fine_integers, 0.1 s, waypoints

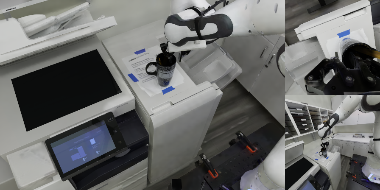R 570 7 139, 0 -1 -100, 39 92 -1, 36. Camera -8 529 955, 49 -30 -82, -53 -85 0
56995,728,13918,-6310,-30761,122,3604

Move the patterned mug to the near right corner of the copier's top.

57455,548,12402,-5864,-30806,10,0
